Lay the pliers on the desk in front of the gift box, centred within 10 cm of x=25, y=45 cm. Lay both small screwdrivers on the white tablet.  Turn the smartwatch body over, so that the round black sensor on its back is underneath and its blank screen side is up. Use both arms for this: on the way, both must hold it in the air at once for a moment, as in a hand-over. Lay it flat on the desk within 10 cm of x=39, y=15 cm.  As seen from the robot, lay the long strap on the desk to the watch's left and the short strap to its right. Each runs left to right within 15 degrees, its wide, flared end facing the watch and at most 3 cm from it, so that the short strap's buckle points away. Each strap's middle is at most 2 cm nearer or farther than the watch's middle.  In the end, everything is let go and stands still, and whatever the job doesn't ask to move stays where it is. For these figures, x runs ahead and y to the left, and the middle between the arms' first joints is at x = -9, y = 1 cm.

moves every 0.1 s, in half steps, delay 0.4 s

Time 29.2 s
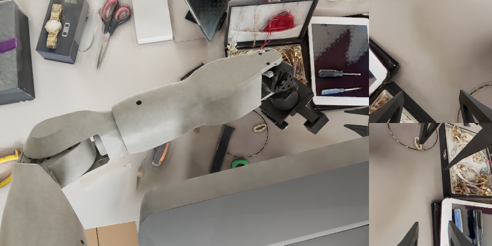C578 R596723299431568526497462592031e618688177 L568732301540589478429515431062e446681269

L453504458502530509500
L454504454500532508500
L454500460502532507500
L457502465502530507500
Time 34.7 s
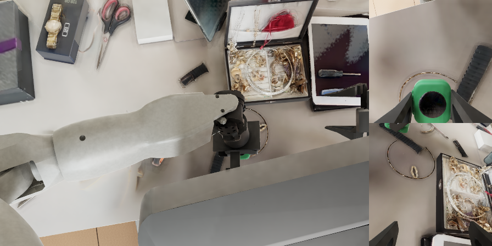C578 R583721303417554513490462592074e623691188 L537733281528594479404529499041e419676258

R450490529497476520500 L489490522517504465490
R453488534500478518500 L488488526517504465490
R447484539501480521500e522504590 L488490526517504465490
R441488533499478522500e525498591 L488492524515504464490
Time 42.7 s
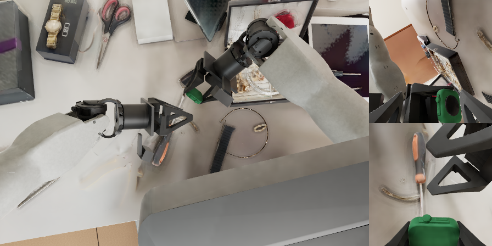C578 R502728312438566457422451538046e612699259 L503725298591539511460581542063e386661219

R424502517528480478490e438478578 L494506441497500538500e493494478
R426500517528480478490e441470582 L498500442495502536500e498500483
R431498529532480477490e437464583 L501502436493502535500
R435500540535482475490 L493496443495502538500
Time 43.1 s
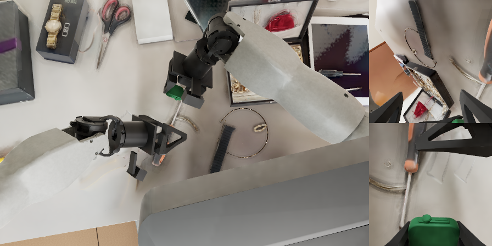C578 R494732316455581463411460521046e604698269 L499728289578561512439569540063e382656214

R427496532530482478490 L486492445497502538500
R428506518528480478490e418466558 L477486451495502538500
R431518512528480478490e422462557 L469484458495500536500
R450534519527482480490 L460480468495500536500e493484521
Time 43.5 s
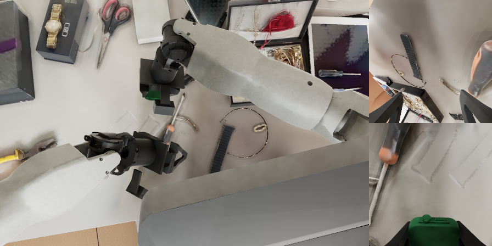C578 R481735317474593474404473501046e592694282 L497730278558581511422550537063e381655211

R466538531525486483490 L455478475495500538500e493482529
R484538517513492491490 L442470492496500540500
R493538502505496497490e492488515 L443466507501500537500
R500522502e504486519 L467480502501500521500
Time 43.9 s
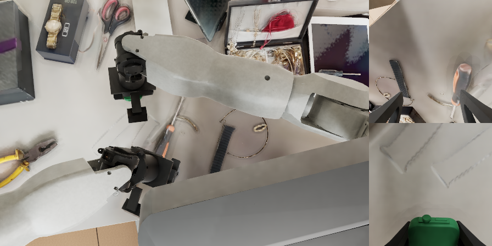C578 R467740319494599492402492483046e577689291 L491728267531595506410527535063e381655212

R504508509 L478484497499500514500
R502498517 L473486493498498516500
R502502509 L472486497500498516500
R499502504 L477488501501498515500e496486516
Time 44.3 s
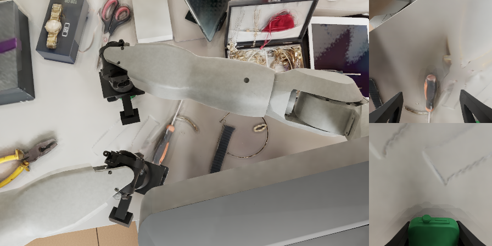C578 R465747319497600497403496478046e571687293 L480724265507600504406505532063e380652215

Re502486517 L484492500500498508500e496486516
R499500504500502500521e504484519 L488490505501500506500
R501498506500500500521 L486488507502500507500
R502500507502500499520 L485490503502498507500
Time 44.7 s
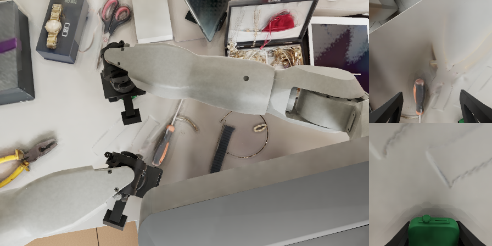C578 R465748320497600497402497478046e572686295 L474722263495600502405495531063e380651217

R502504500 L485492501501498506500
R500504498 L484492500501498506500
L487494501
Re503488515 L492496500
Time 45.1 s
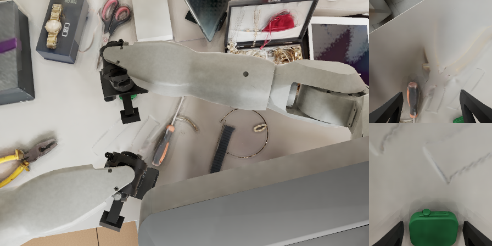C578 R465747321497600498402497479065e572684297 L473720263491600503405491531063e379650218

Re503488513 L494498501
L498500501
L497500503
L497500503
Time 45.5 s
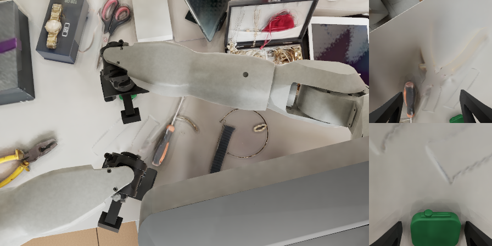C578 R465748321498600498402497479066e572684297 L471719263489599502405489531063e379649218

hold
hold
hold
hold
R501474502
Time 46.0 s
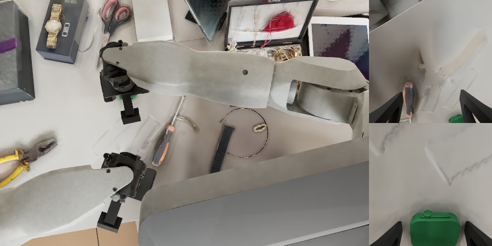C578 R465748321498600498402497478066e572683298 L471719263489599502405489531063e379649218

R502448500
R515428489493506504485
R522418485487512511485
R545448476485514511491e570484517
R557480469486512507500e577486512
R564500466487512503500
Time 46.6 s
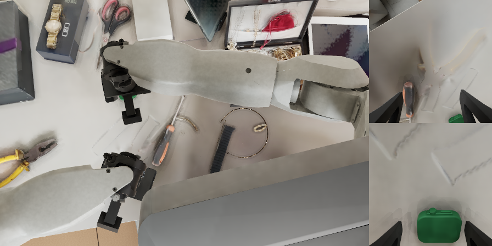C578 R466743320498600496402497479063e574682299 L471719263489599502405489531063e379649218

R557500467486512505500
R555504458485512504500
R556508456485512503500e566496489
R555508458485512501500e565490493
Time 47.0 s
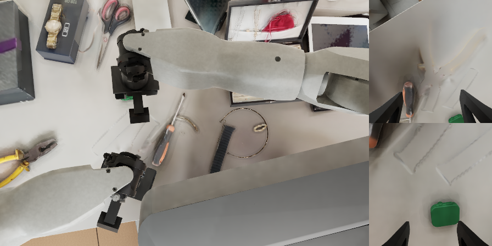C578 R476733315490599487401489491050e587680301 L471719263489599502405489531063e379649218

R558504465485512501500
R553498468485512501500
R555502462485512501500
R556506456484512498500
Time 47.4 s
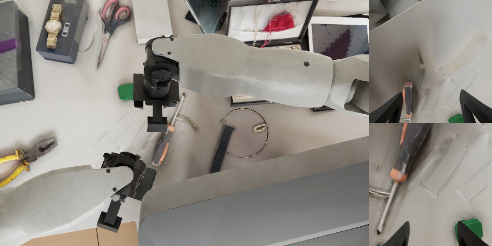C578 R484734307487597478401486500050e598681298 L471719263489599502405489531063e379649218

R556504454484512498500e560490482
R555500460484510498500e557486485
R554494464484510498500
R552496463484510496500
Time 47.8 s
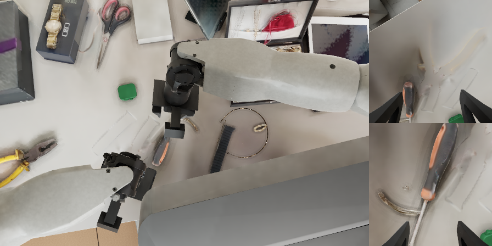C578 R496734299484594469401487511050e611679295 L471719263489599502405489531063e379649218

R554500455483510496500
R554502455483508496500
R553504459484508496500
R534502477490506498500
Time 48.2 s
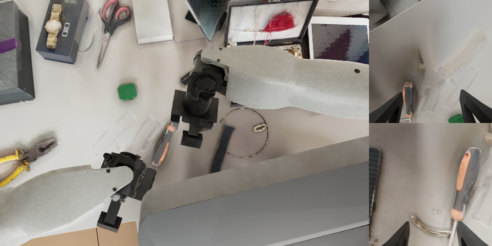C578 R506733293482590460403490520050e622678291 L471719263489599502405489531063e379649218

R527500480490506498500
R526498479490504498500e524486495
R522498477492504498500e523486497
R523500483494502499500
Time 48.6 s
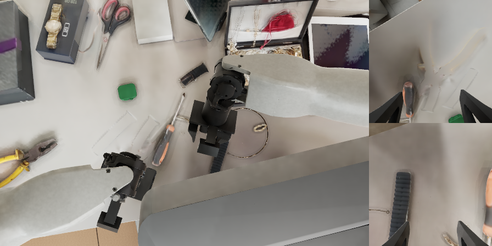C578 R515734286483586453403495525050e629676287 L471719263489599502405489531063e379649218

R514498493
R510498492496502499500
R509498490
R509498488494502499500
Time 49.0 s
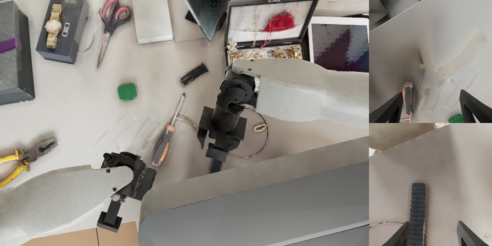C578 R521735281483583448404498529050e634674285 L471719263489599502405489531063e379649218

R511498488494502499500
R511498488
R508500492498500500500
R503498495
